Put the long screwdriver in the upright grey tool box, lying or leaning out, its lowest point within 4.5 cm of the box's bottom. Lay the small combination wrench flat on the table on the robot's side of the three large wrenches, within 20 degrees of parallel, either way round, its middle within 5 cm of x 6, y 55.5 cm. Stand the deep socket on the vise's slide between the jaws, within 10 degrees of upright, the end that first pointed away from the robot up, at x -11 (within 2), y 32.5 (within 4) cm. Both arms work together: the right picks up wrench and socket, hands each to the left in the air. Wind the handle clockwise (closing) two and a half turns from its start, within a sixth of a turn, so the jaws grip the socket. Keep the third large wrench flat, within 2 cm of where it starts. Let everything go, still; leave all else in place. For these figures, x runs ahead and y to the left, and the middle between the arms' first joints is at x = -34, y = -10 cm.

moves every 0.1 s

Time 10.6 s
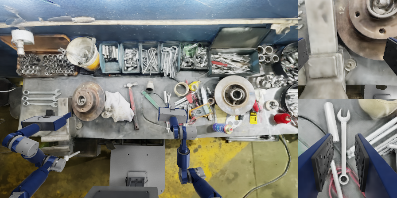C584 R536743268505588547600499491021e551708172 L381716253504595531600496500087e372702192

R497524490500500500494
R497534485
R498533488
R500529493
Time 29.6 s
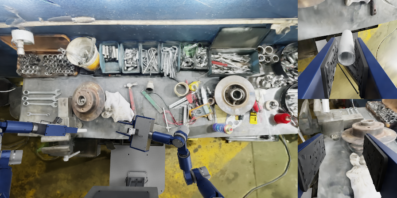C584 R464700236411543517519500598042e558709172 L407696230543590488590457496018e334672203

R509497498 L449494464501493524490
R502499500 L449494464501493524490
L447497467500494521490
L445500471500495518490
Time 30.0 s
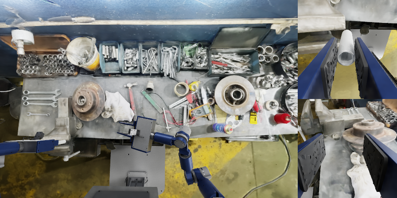C584 R465699236411542517519500598042e559709172 L384694216512599492599489505018e324661200

L451505480500496513490
L459509487500498508490
L476512493500499504490
L490514497
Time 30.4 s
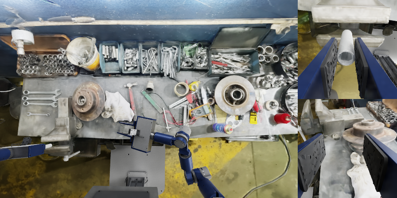C584 R465699236411542517519500598042e559709172 L369698211501600493600500508018e317658190

L497508499
L499502499
hold
hold
L498505500
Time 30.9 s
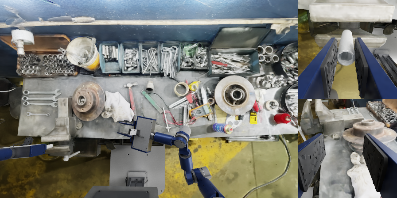C584 R465699236411542517519500598042e559709172 L369700211501600492600500508018e317661188

L496510499
L496518499
L498525499
L499529498500501500490
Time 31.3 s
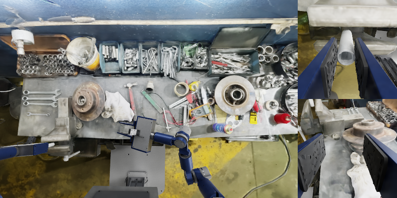C584 R465699236411542517519500598042e559709172 L367708211500600493600500508018e317666183

L500530499
L500524499501500500490
L500517499
L500509499
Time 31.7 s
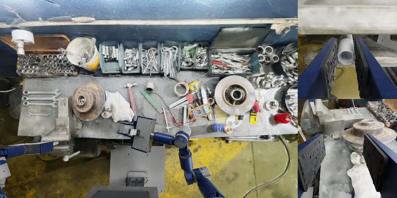C584 R465699236411542517519500598042e559709172 L367717211500600494600500508018e318673177

L500502499
hold
hold
L502503499
L504505498500501500490
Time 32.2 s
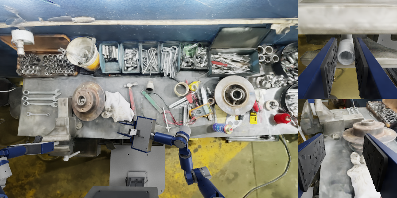C584 R465699236411542517519500598042e559709172 L367718211500600494600500507018e319674176

L502508498
L501511499
L501512499
L500511500
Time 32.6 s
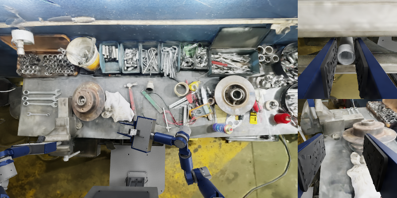C584 R465699236411542517519500598042e559709172 L368722210500600495600500506018e319676174

L499508500
L500504500
L500502500500500500515
L500501500500500500515
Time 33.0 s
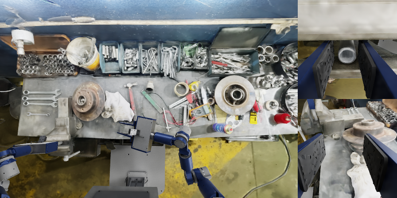C584 R465699236411542517519500598042e559709172 L368724210500600495600500506029e320677173

L500500500500500500505
hold
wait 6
L500493500
L500485500
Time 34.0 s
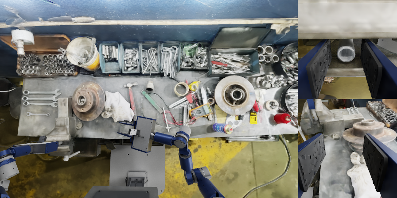C584 R465699236411542517519500598042e559709172 L369723210501600494600499507032e319676173

L499476499500499500500
L499469498500498499500
L496477494500492493500
L493487490500485487500
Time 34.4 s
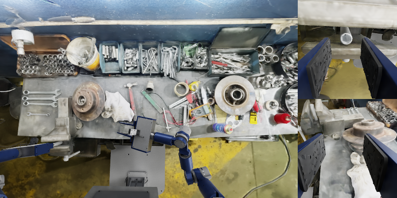C584 R465699236411542517519500598042e559709172 L367711209509600496598492516032e319674172

L492495483499481484500
L492498481499479482500
L492500481499478481500
L492500483500478481500
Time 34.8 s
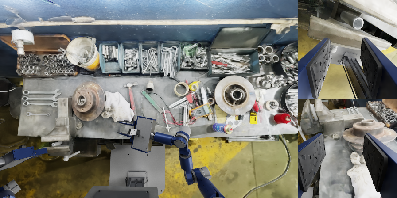C584 R465699236411542517519500598042e559709172 L363710202535593502583467546032e329688152

L494503480501478481468
L495507478502477482468
L499519469504474481492
L503530460506471479500
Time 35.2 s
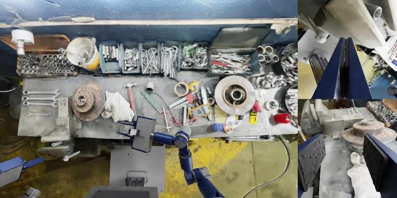C584 R465699236411542517519500598042e559709172 L361716190557579525548444568000e352701135

L507538455506468478500
L508541455507467479500
L515547466507468480500
L521552476507469481500
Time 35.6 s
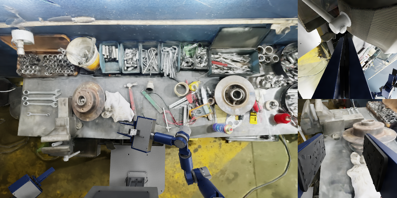C584 R465699236411542517519500598042e559709172 L365735173557556560494430571000e388704122

L526554491505472484500
L530555501504474486500
L531554505505475487500
L530553505504476487500
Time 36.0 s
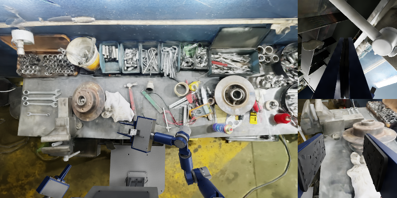C584 R465699236411542517519500598042e559709172 L377759172539540583454431555000e409702126

L522540511503482490500
L515529516502487493500
L508515523502493497500
L502505527
